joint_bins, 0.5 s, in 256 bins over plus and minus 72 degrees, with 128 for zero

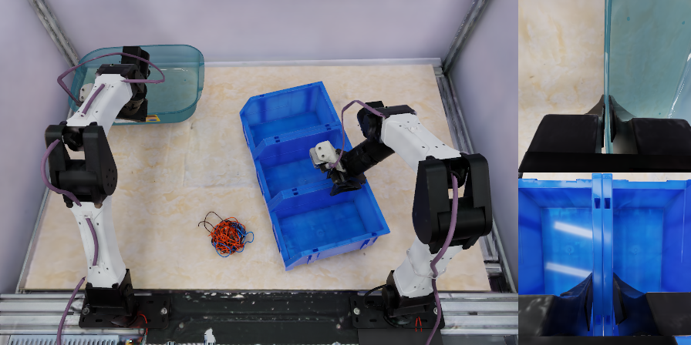R joints 8 100 69 -66 -43 -100, 275 -173 91, -18 68 -72, 96 27 1, 26. L joints -2 124 106 -56 -29 -94, 491 335 91, 26 47 -84, 95 1 30, 5. Camera -163 -28 950, 49 3 -87, 0 -100 -3

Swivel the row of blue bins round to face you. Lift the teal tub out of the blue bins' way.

128 128 128 127 129 128 167 133 116 108 150 138 159 0
